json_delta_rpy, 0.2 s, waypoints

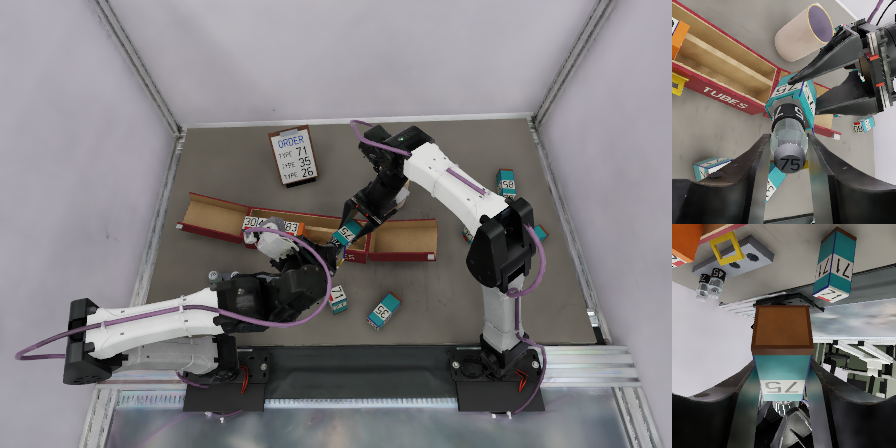R 251 13 199, -26 46 -85, -68 -71 -18, 35. L 185 66 238, 90 -23 -37, 7 -76 64, 30. Camera -157 10 965, 49 4 -87, 0 -100 -5

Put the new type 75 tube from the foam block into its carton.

{"right": {"position": {"x": -2.8, "y": 0.1, "z": 2.7}, "rotation": {"roll": 0.0, "pitch": 0.0, "yaw": 0.3}, "grip": 0.26}, "left": {"position": {"x": 0.0, "y": -0.1, "z": 0.1}, "grip": 0.21}}
